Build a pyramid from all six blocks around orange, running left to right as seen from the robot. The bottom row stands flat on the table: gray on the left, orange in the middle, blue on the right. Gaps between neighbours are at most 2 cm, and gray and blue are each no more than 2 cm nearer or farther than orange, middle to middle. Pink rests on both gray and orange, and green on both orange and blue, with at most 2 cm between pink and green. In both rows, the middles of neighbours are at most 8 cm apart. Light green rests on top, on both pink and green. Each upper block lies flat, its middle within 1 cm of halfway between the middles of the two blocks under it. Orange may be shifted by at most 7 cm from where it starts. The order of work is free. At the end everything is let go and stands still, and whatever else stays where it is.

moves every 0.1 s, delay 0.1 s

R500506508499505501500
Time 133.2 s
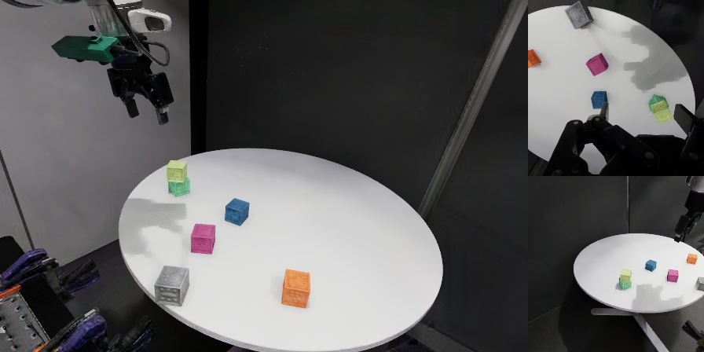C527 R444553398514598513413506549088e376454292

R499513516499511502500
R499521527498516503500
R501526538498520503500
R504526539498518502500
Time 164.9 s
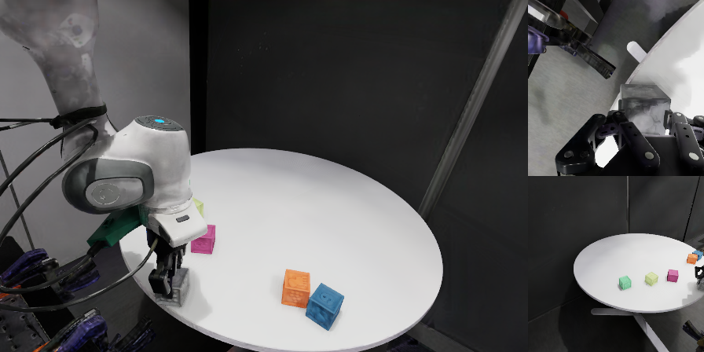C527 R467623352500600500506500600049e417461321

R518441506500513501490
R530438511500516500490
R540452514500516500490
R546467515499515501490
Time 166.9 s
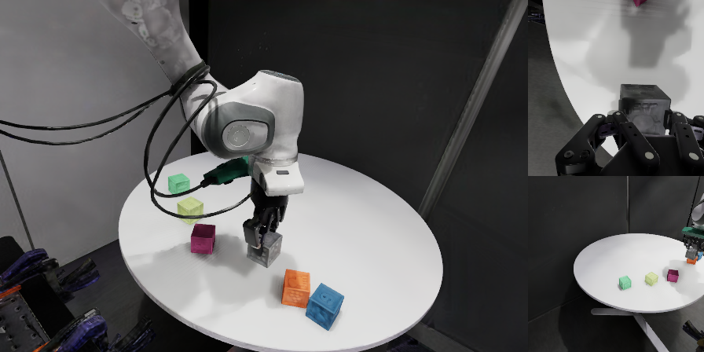C527 R513605366503600500553498585049e427467326

R514510506500506503490
R514511506500507504490
R511510505500506504490
R508509504500505503490
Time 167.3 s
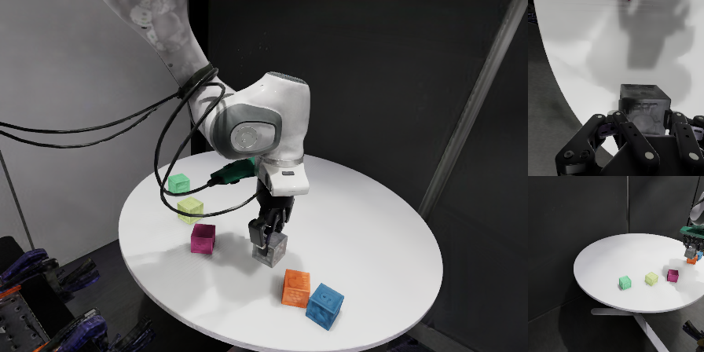C527 R516605366502600500556499583049e428469327

R506509503500503503490
R504508503500503503490
R503507503501503503490
R503507503501503503490
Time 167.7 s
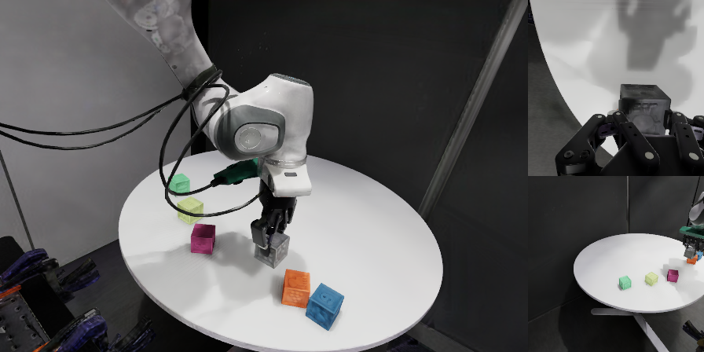C527 R516606367502600500557499582049e430470328

R503507502500502502490
R503505501
R502503500
hold
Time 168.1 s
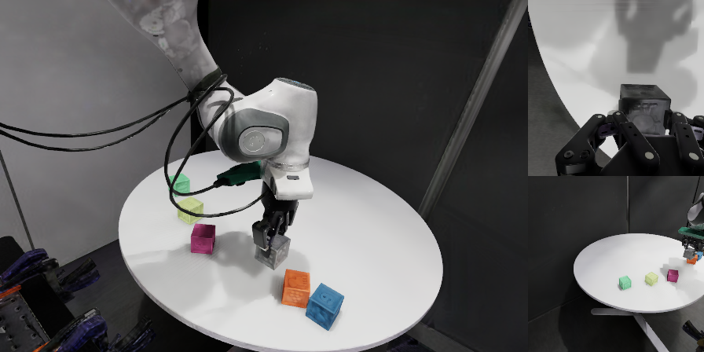C527 R517608367500600500558500581049e431471329

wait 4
R499499500
R499499500
R499499500
R499499500
R499499500
R499508502
R500517505
R500531505
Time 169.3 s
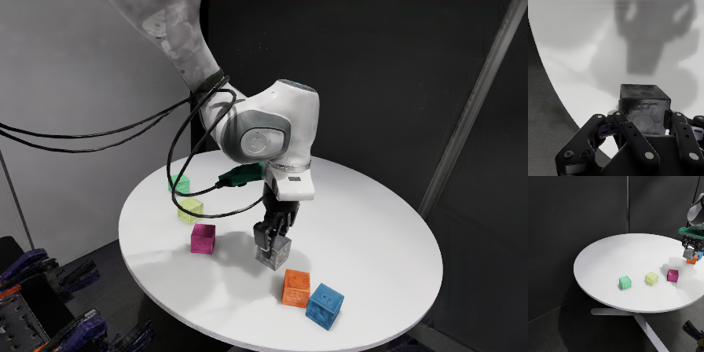C527 R517608367500600500558500581049e432472330

R501545505
R503540504
R505539502
R507535502
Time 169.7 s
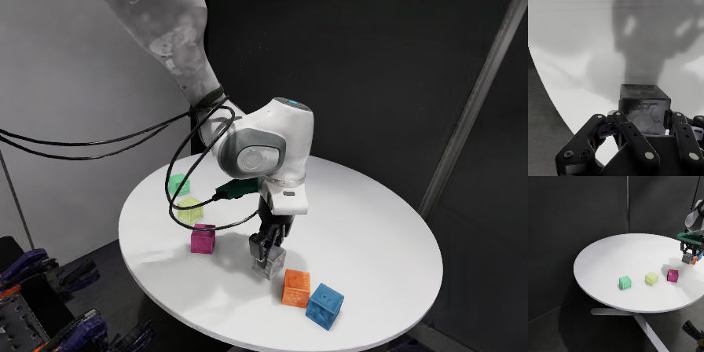C527 R516618367498600499558502581049e435475332

R508526502
R508518501
R508511502
R507507503
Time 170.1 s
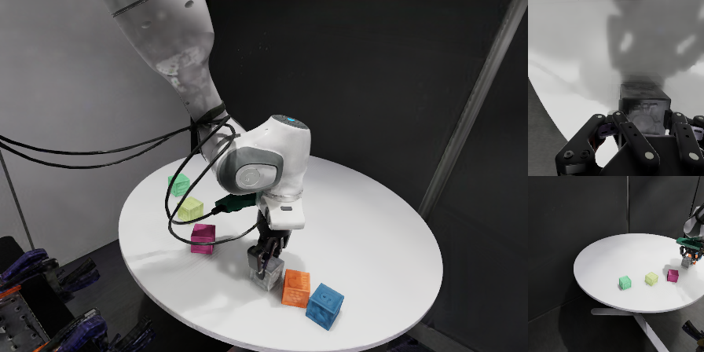C527 R516624367498600499559502581049e438478333

R506505504
R506505504
R505506504
R504507503
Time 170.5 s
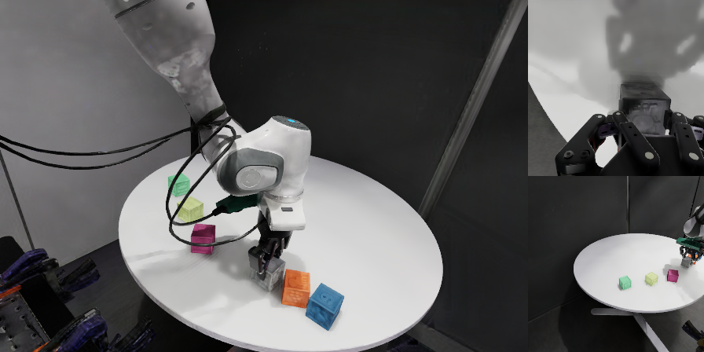C527 R517624367499600499559501580049e438479333

R503507501501498500539
R502505500501498500539
R502501500501499500539
R502499500501499500531
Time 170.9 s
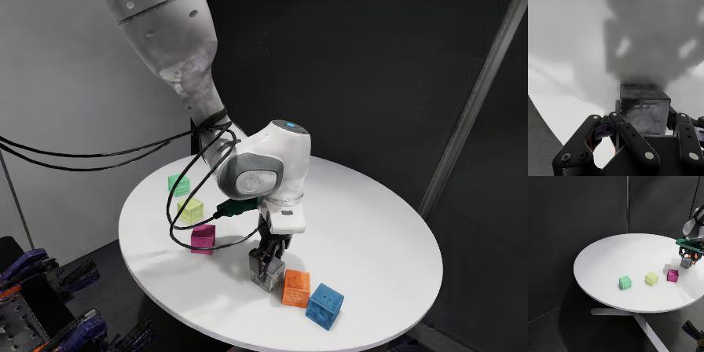C527 R517625367499600500559500581066e439480334

R499488499500499500521
R496479498500498500512
R490462500500494500500
R484448502500489501500
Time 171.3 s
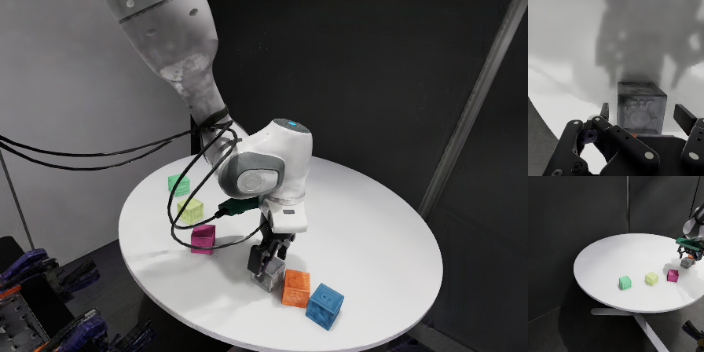C527 R519623368501600501559499581088e438478333

R470449508499485501500
R457457513498483501500
R451469514498483501500
R445482514497483501500
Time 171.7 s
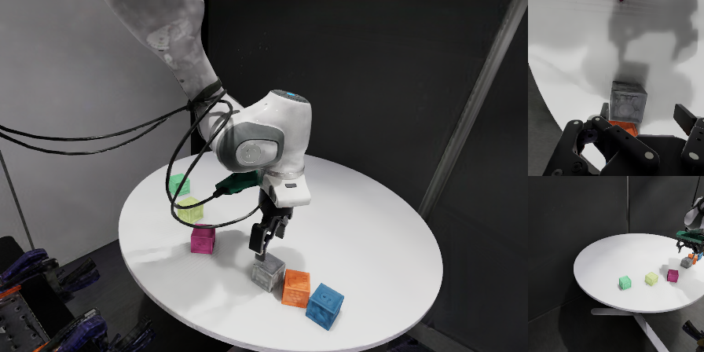C527 R513611374501600503547497588088e432472331

R444490513497483501500
R445493512497483501500
R447496512498483500500
R448497513498483499500
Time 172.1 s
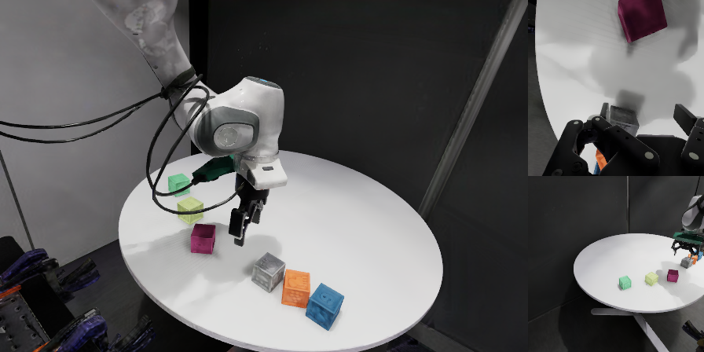C527 R499610381498600502534499594088e426468331

R450499512499483499500
R462498506499487498500
R466498504499487498500
R470499502499487498500
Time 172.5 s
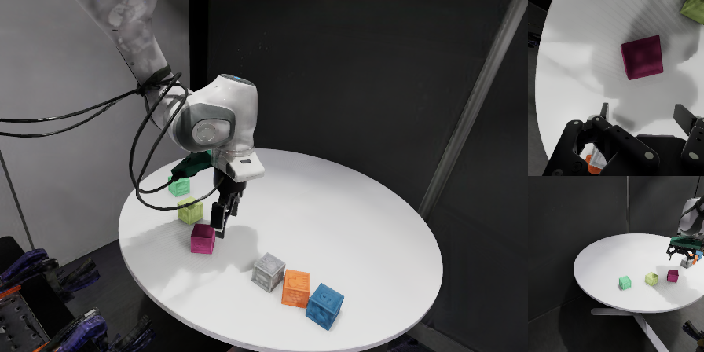C527 R488611387498600502521499598088e422467332

R471499503499487498500
R473499503499488499500
R478498500499490499500
R481498499499491498500
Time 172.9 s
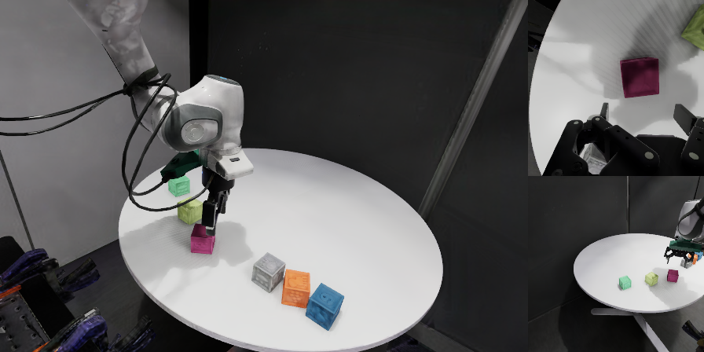C527 R482612390498600502512499599088e421466332

R484497497499492498500
R484498497498492498500
R484497497498492498500
R485497498499492498500
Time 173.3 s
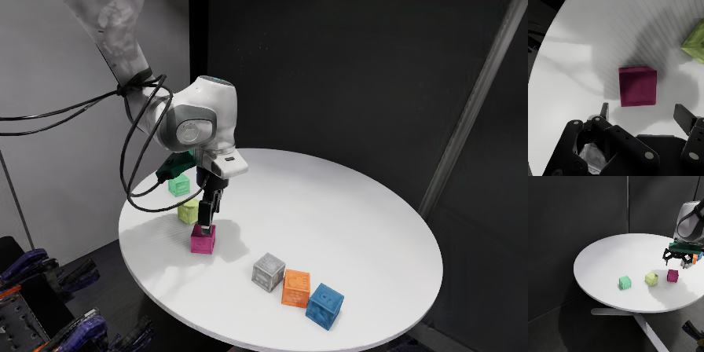C527 R479613391498600501506499600088e420466333

R485497498499493498500
R487497496499494499500
R490496495499495499500
R492496494499496499500
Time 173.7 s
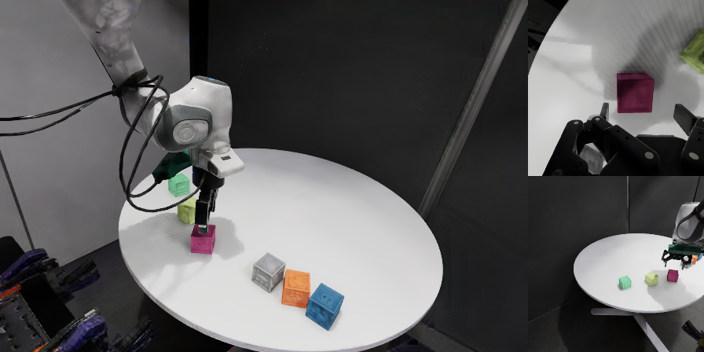C527 R477614393498600501502499600088e420466333

R493495493499497498500
R494495493499497498500
R494495493499497498500
R494495494
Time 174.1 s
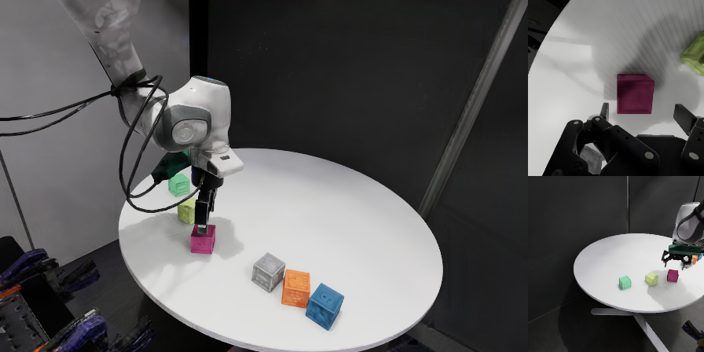C527 R476614392498600501501499600088e419466333

R496496495
R499497496
R500499498
hold
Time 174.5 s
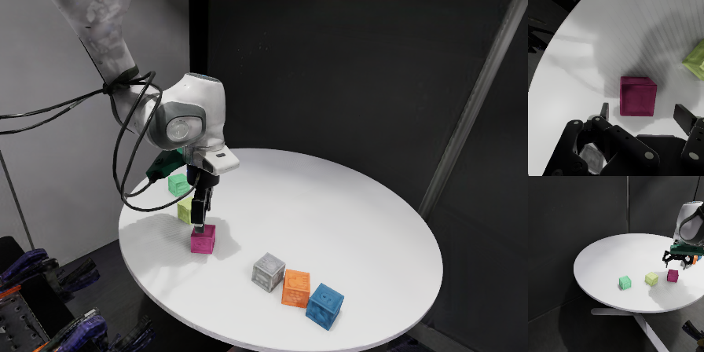C527 R475612391500600500499500600088e418465332

R502502501
R501502501
R501502501
R501502501
R501502502
R501502502
R501502502
R501502502
R503509503
R505517505
R505528505
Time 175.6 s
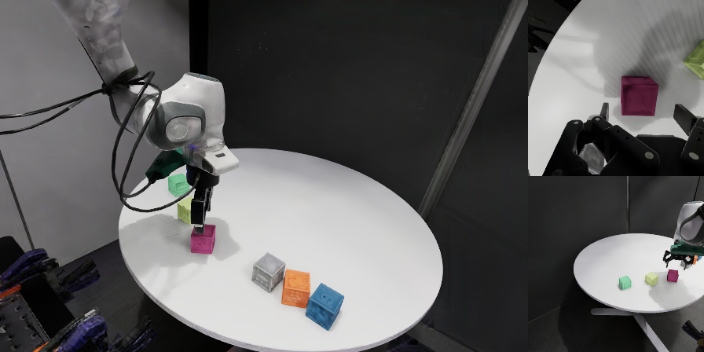C527 R475613391500600500499500600088e418465333

R505536505
R505537504
R504534504
R505525504500501501460
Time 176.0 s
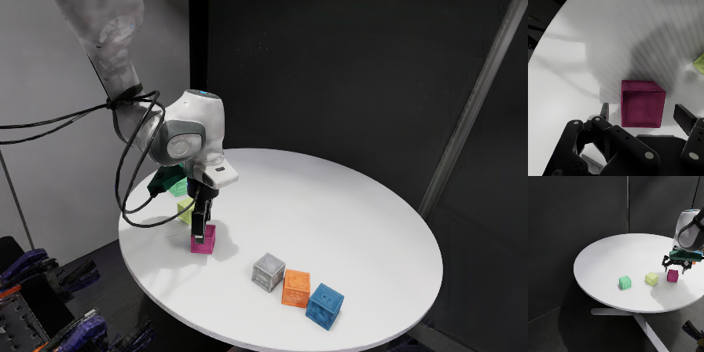C527 R475623391500600500499500600088e422469337

R505516505500501500460
R504507504500501500460
R503501503500501500460
R501497501500501500460
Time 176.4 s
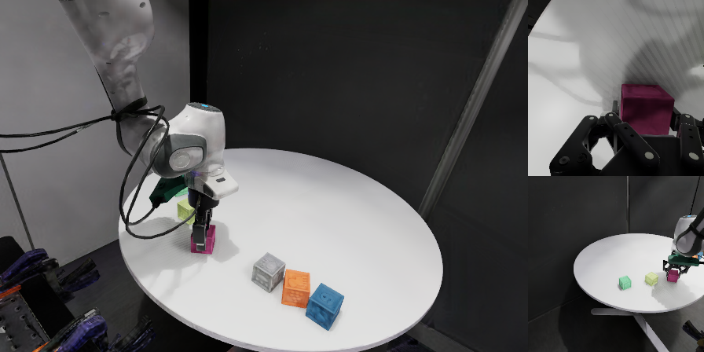C527 R475627391499600500499500600053e425472339

R501496500500501500460
R500497500500501500460
R500497500500501500460
R499486498500501500460
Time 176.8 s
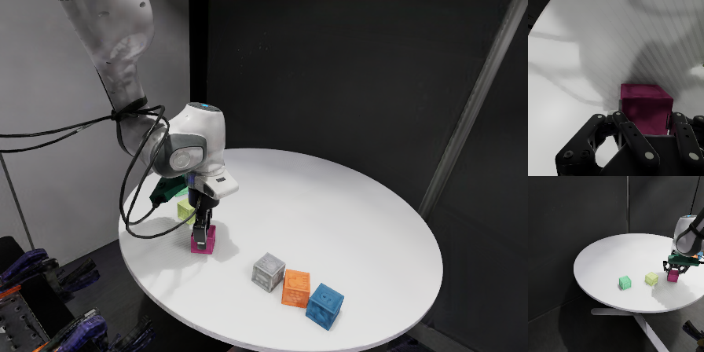C527 R475627391499600500499500600049e425472339

R497475496
R500455494500505500490
R501438491499509501490
R512426486499514501490
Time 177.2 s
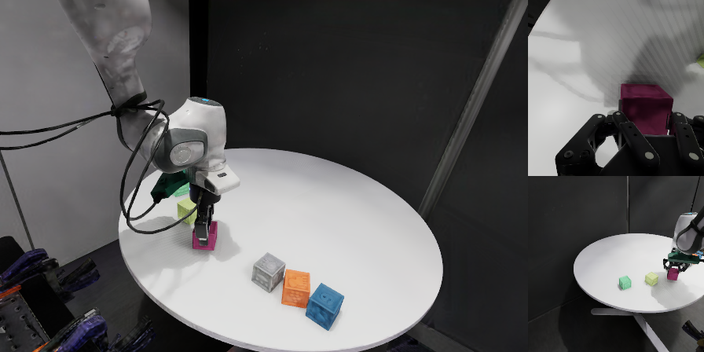C527 R477620392500600501501499600049e422469336

R521421482500517501490
R527437477500517502490
R531455474500516502490
R533471473500515503490
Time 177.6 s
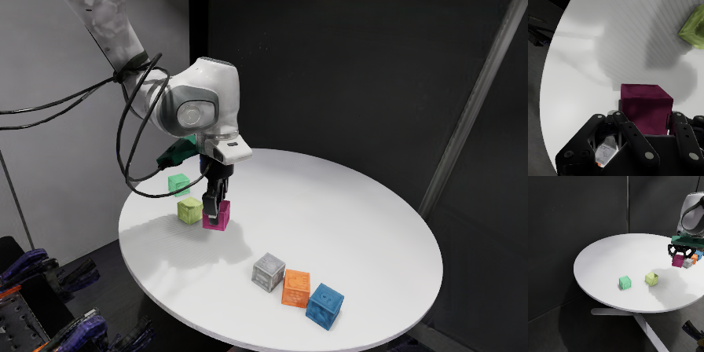C527 R486601386502600500515499599049e416462328

R525485480500512503490
R527493481500512503490
R529496481500512503490
R535499479500513504490
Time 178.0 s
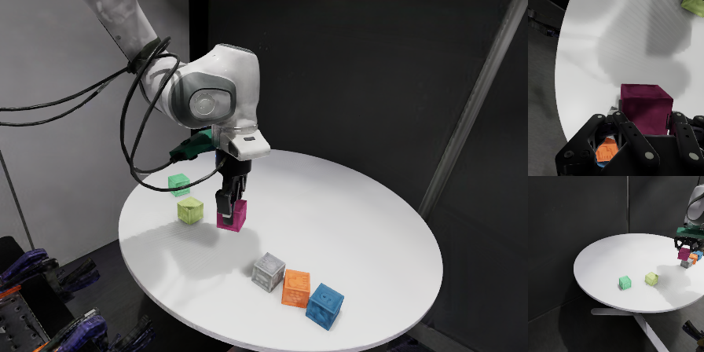C527 R495597379503600500526499597049e416461325

R530500484500511504490
R533503484500511504490
R535505484500511503490
R539506481501513503490
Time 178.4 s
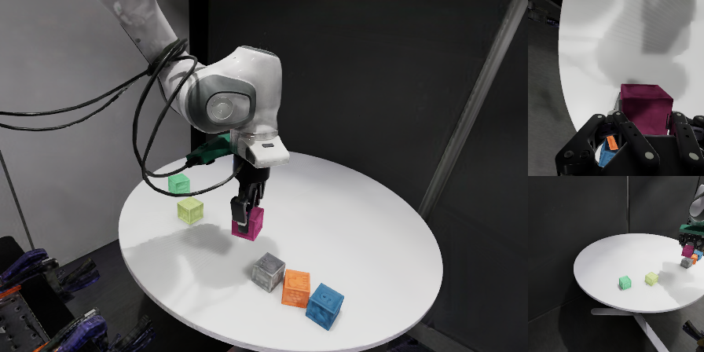C527 R505598373502600500535499594049e420463325

R532505485501511503490
R531506485501511503490
R527506488501511504490
R525506490501511504490
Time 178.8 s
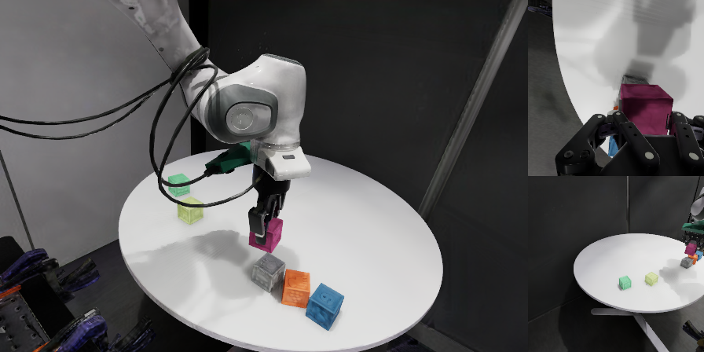C527 R515599367503600500544499590049e425466326

R523505491501510504490
R519504494501508503490
R515504495501508503490
R512503496501507503490
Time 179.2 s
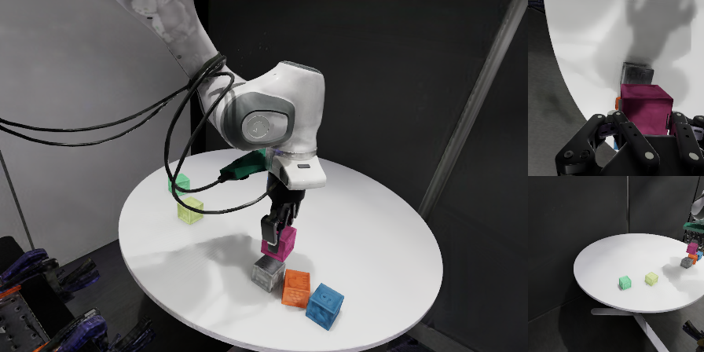C527 R521601364502600500550499586049e428468327

R510503497501507503490
R509502497501506503490
R509502497501506503490
R509502497501506504490
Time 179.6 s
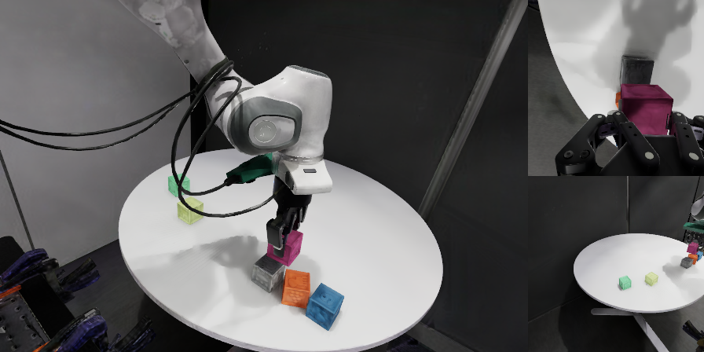C527 R524602362503600499554499584049e430470327

R508502497501506504490
R506501499501505504490
R503501500502504503490
R501500501502503503490
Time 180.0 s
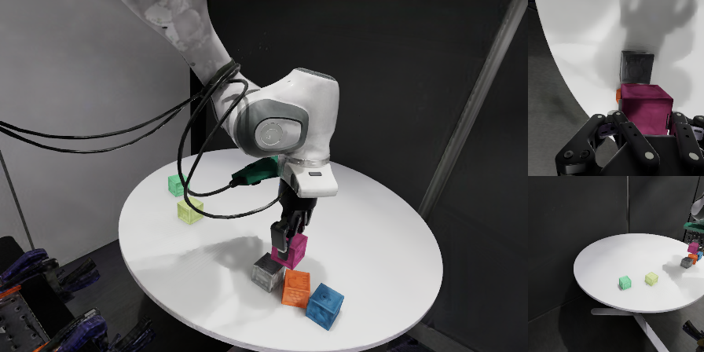C527 R526602361502600499556500583049e431471328

R500500501502503503490
R500499501501503503490
R500499501501503503490
R501500502501502502490
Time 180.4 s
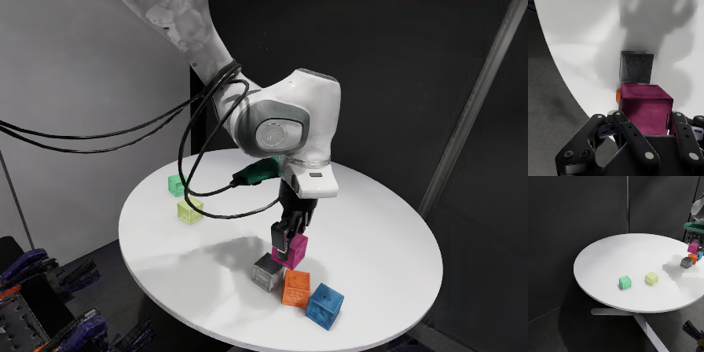C527 R525602361501600499557500582049e432471328

R501500502
R500501502
R499501502
hold
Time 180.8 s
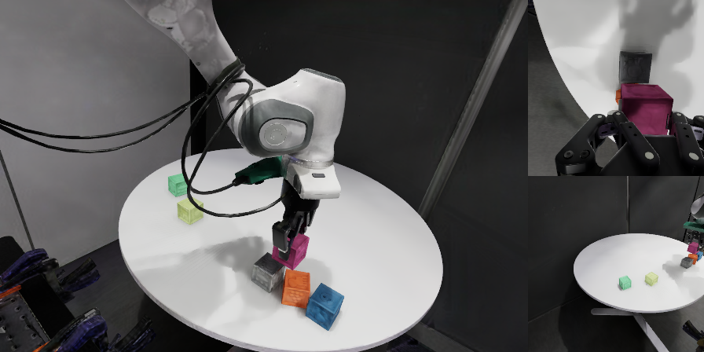C527 R526602361500600500558500581049e432471328

hold
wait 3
R500509499
R500518500
R500529500
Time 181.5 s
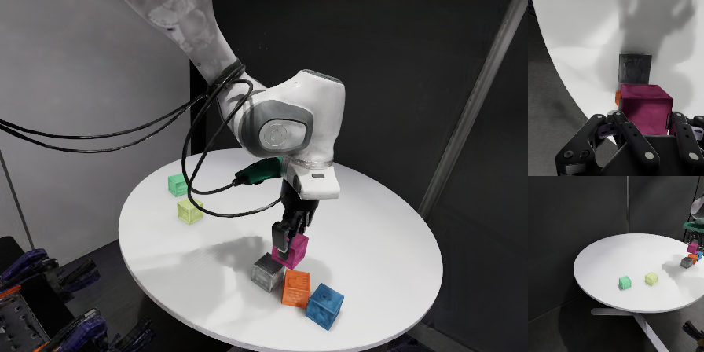C527 R525603362499600500558500581049e433472328

R501536500
R503530500
R503520500
R504509501
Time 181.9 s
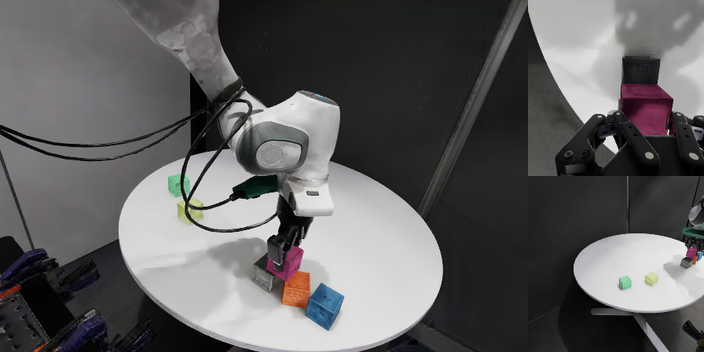C527 R524613361498600499559502581049e436475330

R505501502
R505499502
R504499501
R502501500
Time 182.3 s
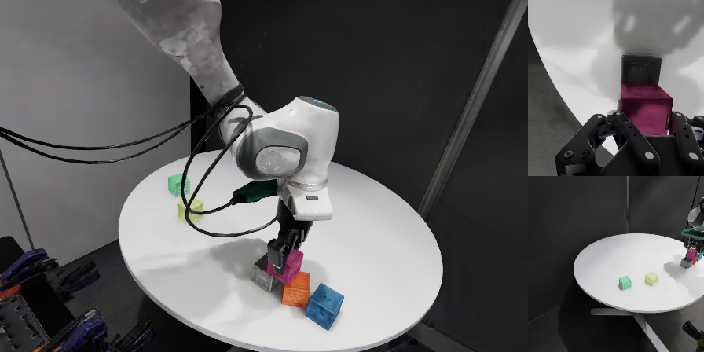C527 R525613362499600500559501581049e437476330

R501503500
R499503499501499500539
R499504499500499500539
R499502499500499500539
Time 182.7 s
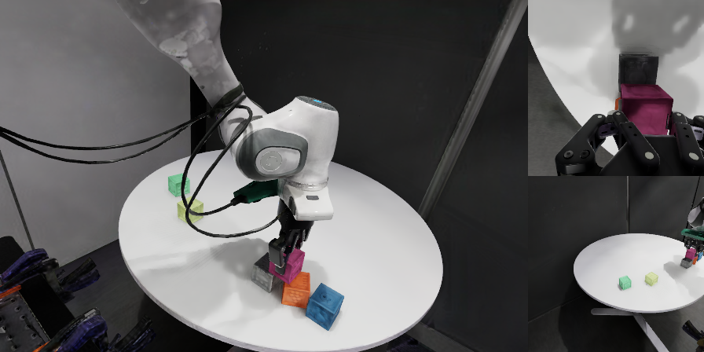C527 R525613362500600500559500580057e437476330

R499500499500498500531
R497490498500498500521
R495479497500498500512
R492461500
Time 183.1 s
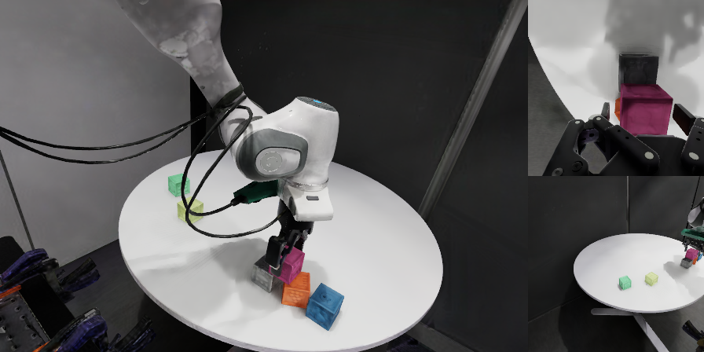C527 R526612362500600501559500580088e436475330

R487445502
R475440516499499501500
R464442529
R456458535498501501500
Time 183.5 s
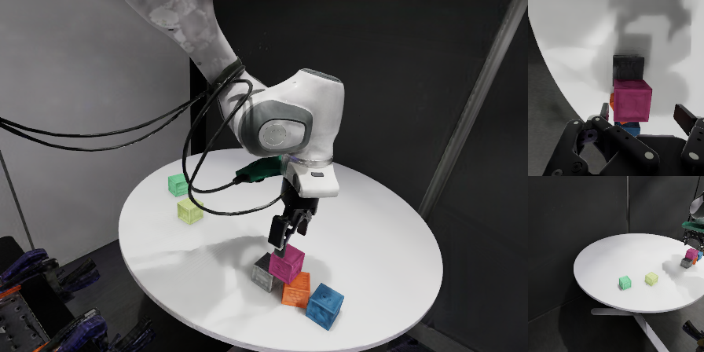C527 R525598367501600503559497581088e431470328

R451474535497502501500
R451486530497503501500
R463494515496503501500
R465496514496503501500
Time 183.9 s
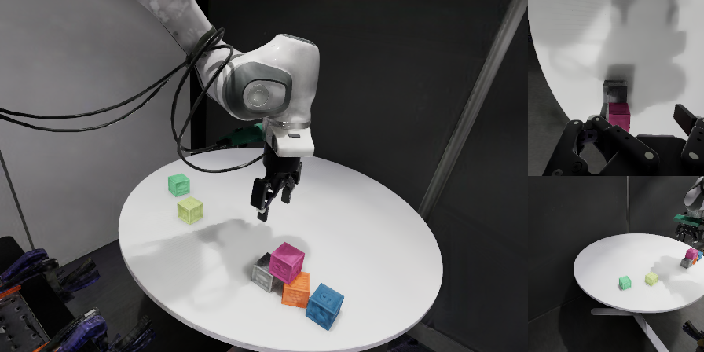C527 R514591381500600503560497580088e424466329

R465496516497503501500
R461496522497503501500
R466496516497502501500
R465496517497502500500
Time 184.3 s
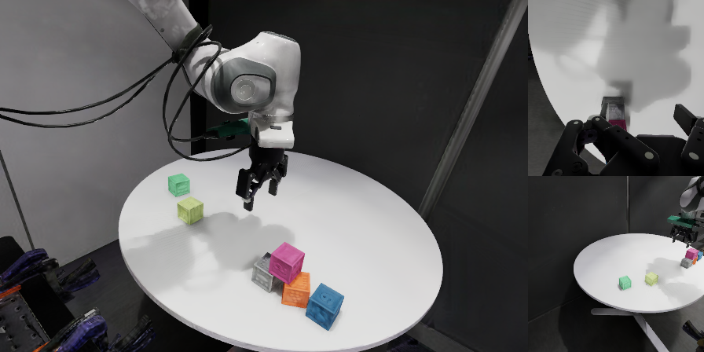C527 R506591389499600503561498579088e421465330

R464496518497502500500
R461496522497503500500
R468496515497502500500
R467496517497502499500
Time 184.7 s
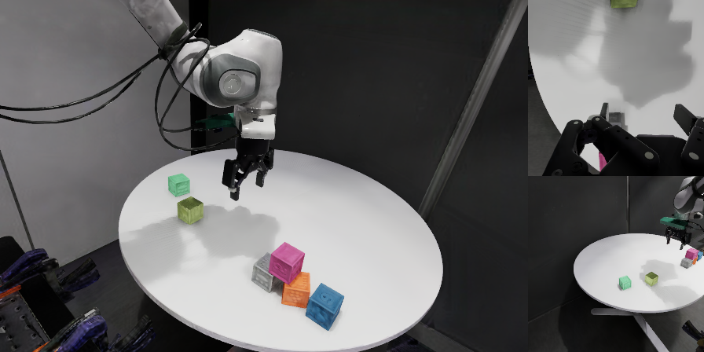C527 R498591398499600503563498578088e418465332

R467497517497503499500
R463497522497503499500
R469497515497502499500
R469498517497502499500
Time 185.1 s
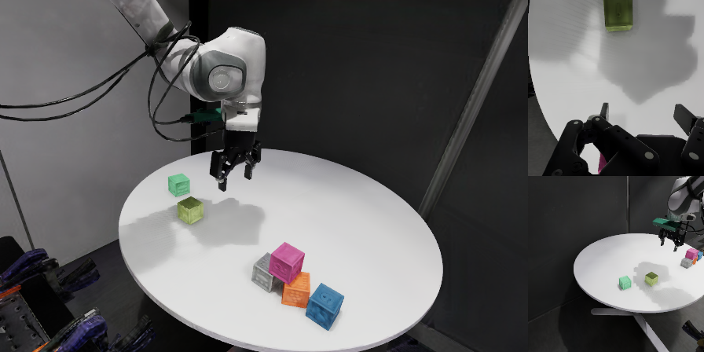C527 R490591406499600503564499577088e416465334

R469499518497503499500
R466500522497503499500
R473500516497502499500
R472503519497502499500
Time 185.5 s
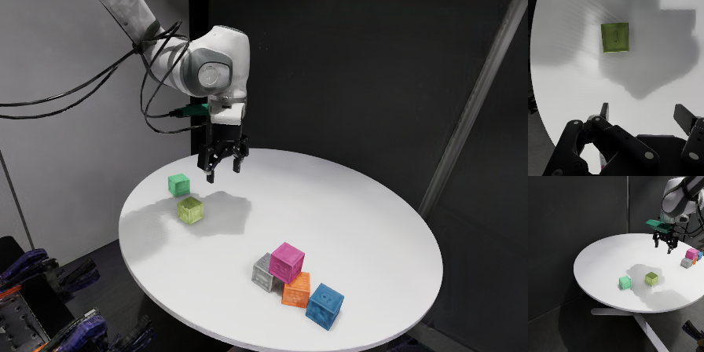C527 R481591414499600503566499575088e414465336

R473505521497503499500
R471508526497503499500
R478508520497502499500
R478511523497502498500
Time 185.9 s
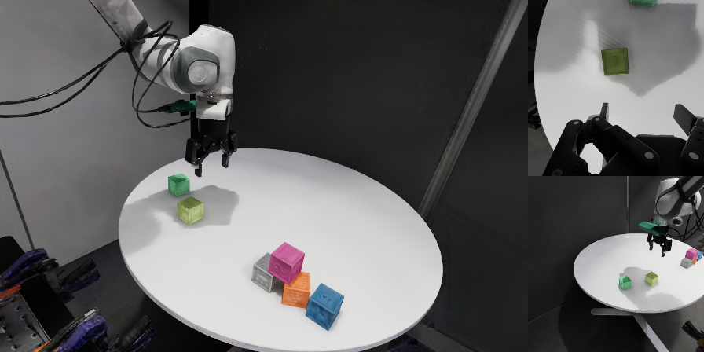C527 R473592421498600503567499574088e412465338

R478513525497503498500
R475516530498503498500
R481513524498502498500
R481515526498502498500
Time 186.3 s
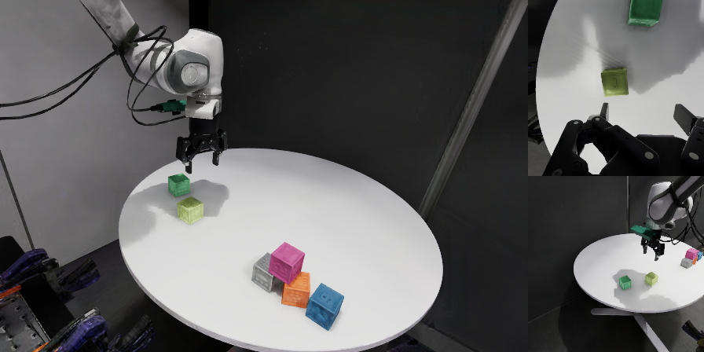C527 R465595429498600502569500573088e411467343

R481517527498503498500
R478519531498503498500
R482516525498502497500
R481518526498502497500
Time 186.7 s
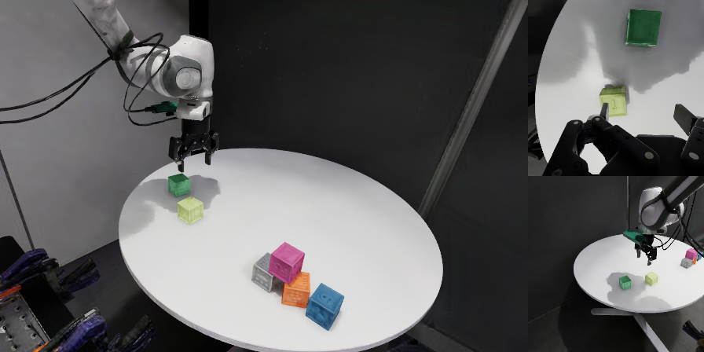C527 R458599437497600502570501571088e411470348

R481520528499502497500
R478522531499503497500
R483519525499502497500
R484519523498502498500
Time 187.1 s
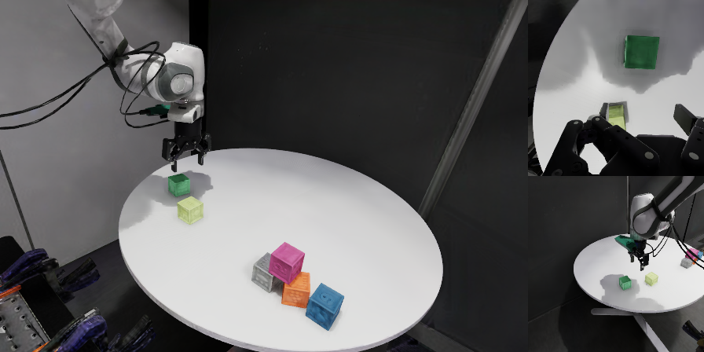C527 R451604444498600502571500570088e410474353

R487517521498502498500
R489516520498502497500
R489515518498502497500
R491512515498502497500
